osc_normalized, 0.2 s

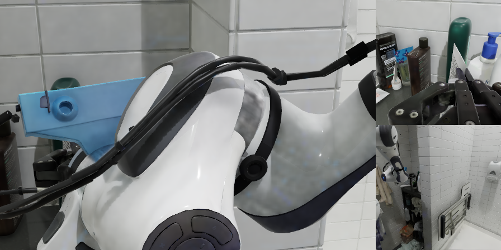R 722 322 183, 98 0 -18, 0 -100 -1, 4. Camera 112 444 459, 85 -37 -37, -40 -92 0

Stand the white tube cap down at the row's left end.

[0.058, 0.127, -0.009, 0.003, 0.000, -0.033, 0.99]
